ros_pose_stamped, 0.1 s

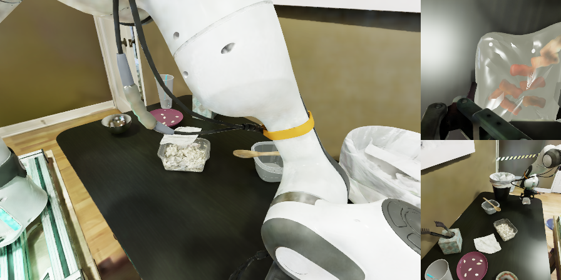R 372 -541 4, 0 0 -100, 98 22 0, 88. Camera 137 -496 519, 56 61 -56, 76 -65 5
pose: {position: {x: 0.3721, y: -0.5410, z: 0.0042}, orientation: {x: -0.626, y: -0.780, z: 0.001, w: 0.000}}
gripper: {position: 0.0876}

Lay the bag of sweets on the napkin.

pose: {position: {x: 0.3721, y: -0.5389, z: 0.0052}, orientation: {x: -0.626, y: -0.780, z: 0.002, w: 0.001}}
gripper: {position: 0.0873}
